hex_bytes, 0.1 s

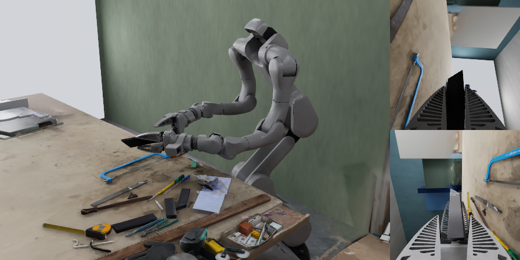R -170 643 1716, -59 8 -81, 7 100 5, 66. L -242 655 1634, -97 8 24, -9 -100 -3, 41. Camera 835, 0 34 94, 100 0 0

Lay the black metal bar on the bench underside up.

86B7E777F7CE81378471C7C87B57D684D7D98DFFFF
